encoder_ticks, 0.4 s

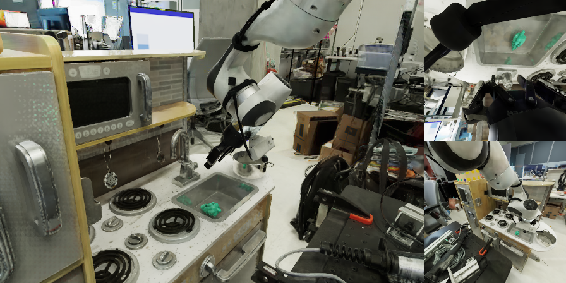R joints -14 67 -2 -79 80 165 -97, 735 -224 152, 55 9 -83, -15 99 1, 62. Camera 235 408 533, 58 -73 -36, -77 -64 4
1891,2806,2022,1152,2956,3927,941,62

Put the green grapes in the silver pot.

2050,2815,1872,1086,2803,3897,1288,62
